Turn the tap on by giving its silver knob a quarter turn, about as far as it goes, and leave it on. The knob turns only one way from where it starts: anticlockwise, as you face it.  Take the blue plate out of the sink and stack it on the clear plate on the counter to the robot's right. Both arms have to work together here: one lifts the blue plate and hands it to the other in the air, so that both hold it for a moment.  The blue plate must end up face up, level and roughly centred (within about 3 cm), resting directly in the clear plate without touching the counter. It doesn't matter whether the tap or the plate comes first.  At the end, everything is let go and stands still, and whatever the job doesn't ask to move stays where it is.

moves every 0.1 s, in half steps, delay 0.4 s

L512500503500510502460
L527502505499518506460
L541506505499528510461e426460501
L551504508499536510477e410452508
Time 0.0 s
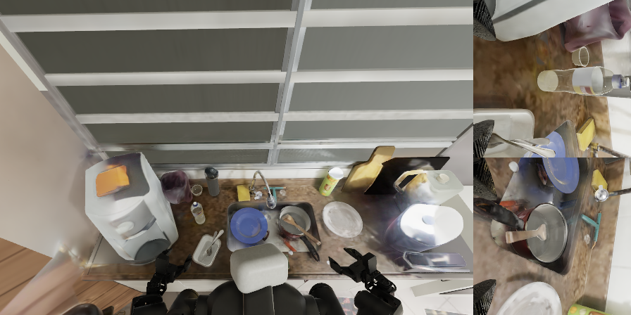C550 R619779335465558574591502542092e589760225 L428776336520555581597501475092e438741204

L553512504495538513492
L553508508497536512500
L555506508499536510500
L553506508499538512500
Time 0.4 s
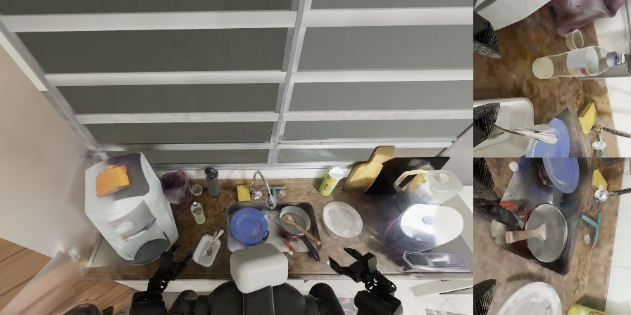C550 R619779335465558574591502542092e589760225 L434776338530556577592506460053e429737205

L551506508499538512500e422480555
L553504510499538512500
L553506508497536512500
L551506508497536512500
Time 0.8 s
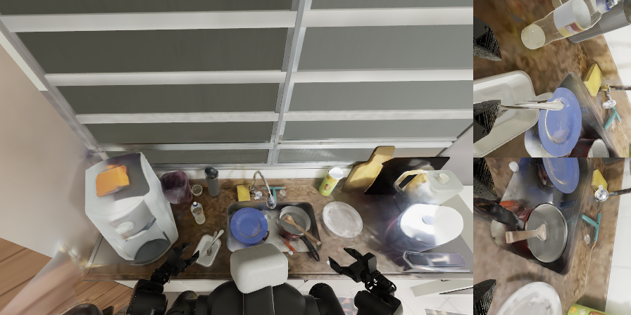C550 R619779335465558574591502542092e589760225 L445777339544560567577513438049e414733212

L552506510499538512500
L552508510499538512500
L554508512500536514500
L554510512502536516500
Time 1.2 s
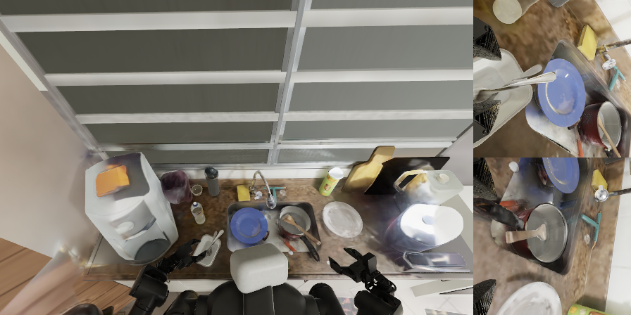C550 R619779335465558574591502542092e589760225 L455778341554565553557518420049e399729225

L554512514502536516500
L552516514502536516500
L550520518504536520500
L548526519505534522500e507304699
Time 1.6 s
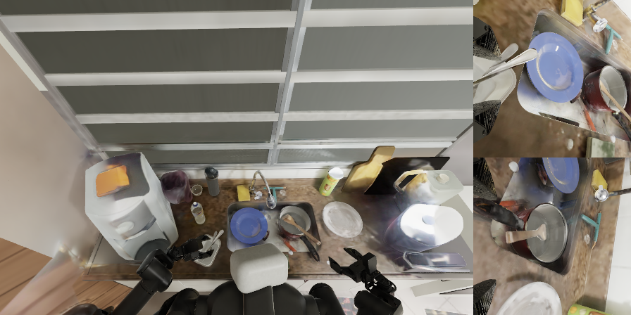C550 R619779335465558574591502542092e589760225 L466779343559571538532523408049e387724245

L541534521507534525500
L543542521507534527500
L547544525509528525500
L550542530513526525500
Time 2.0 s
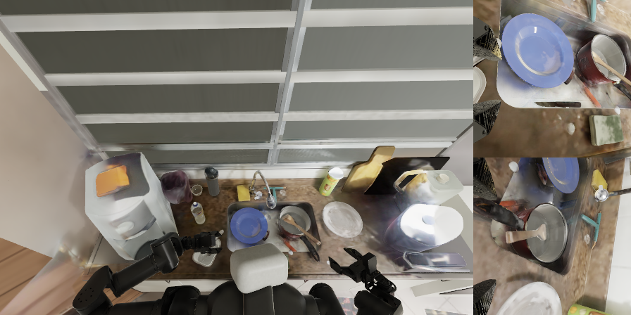C550 R619779335465558574591502542092e589760225 L478781347560576526506528404049e382706275

L532530518510516517500
L531532523512512515500
L530544533516510518500
L531538527514510517500
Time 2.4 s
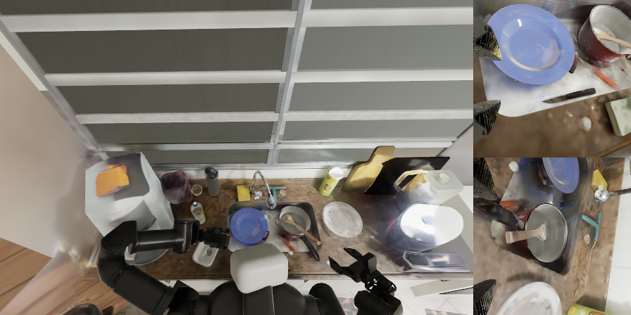C550 R619779335465558574591502542092e589760225 L487789353550584520481533408049e395682306

L529540525514510517500
L528542531516510516500e566526551
L529540525514508515500
L520524514507504507500
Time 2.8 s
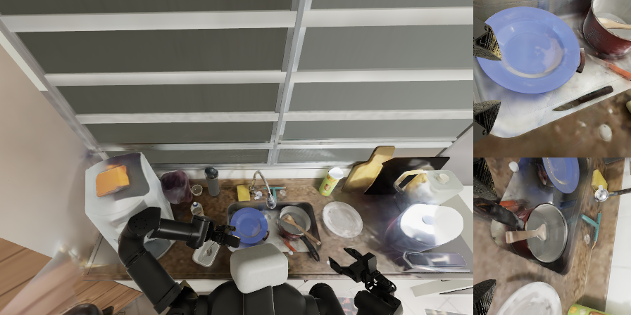C550 R619779335465558574591502542092e589760225 L493796359541588525469539414049e409681321

L515518510505504507500
L512520517507504509500
L516520512507506507500
L511518511507504505500
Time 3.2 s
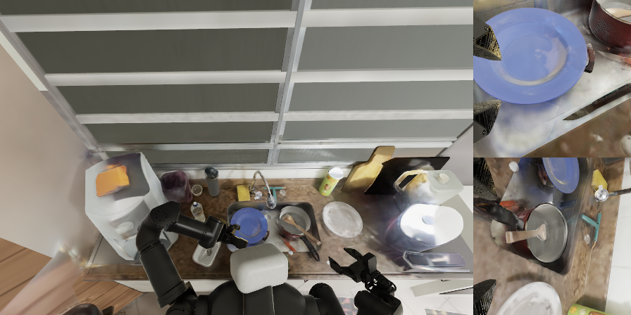C550 R619779335465558574591502542092e589760225 L498804365533589532460544420049e421684331

L509514509507502505500
L509510507504502504500
L509508505502502502500
L507508507502502504500
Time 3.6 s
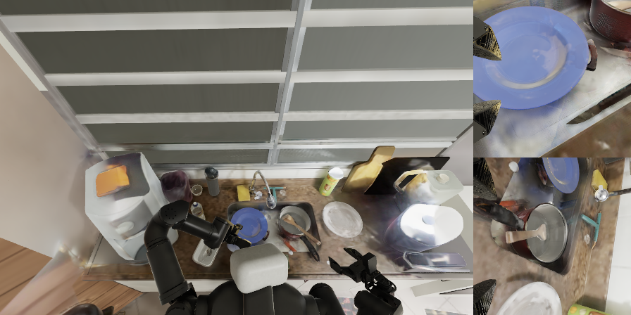C550 R619779335465558574591502542092e589760225 L500808368529589535455545423049e427686334

L507508507
L509508505502502504500
L504506504
L506502501
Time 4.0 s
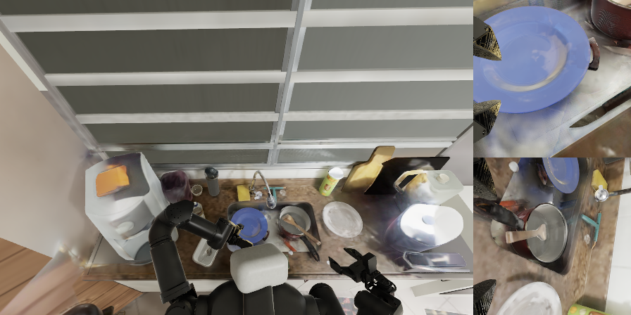C550 R619779335465558574591502542092e589760225 L501810369527589538453546425049e431688336

hold
hold
hold
hold
